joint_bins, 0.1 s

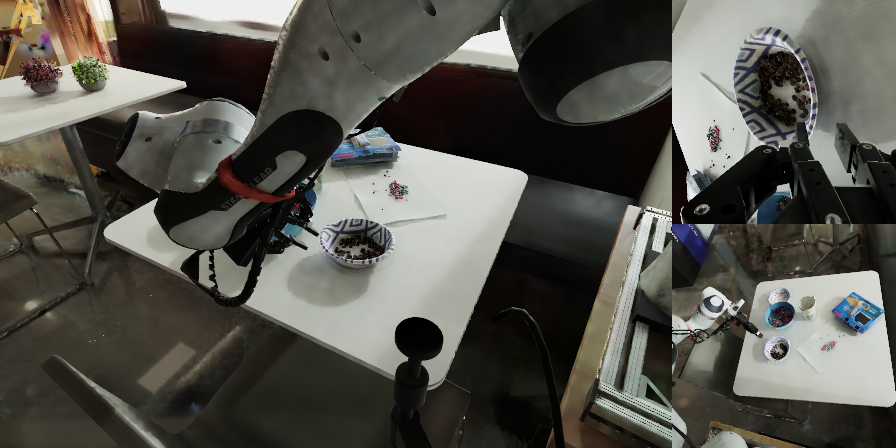R joints 58 69 -41 -76 11 101 45, 553 176 76, -26 -65 -72, 29 66 -70, 28. Camera 147 624 525, 49 -65 -57, -80 -60 0

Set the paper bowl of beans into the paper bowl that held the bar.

129 128 127 127 129 128 127 81
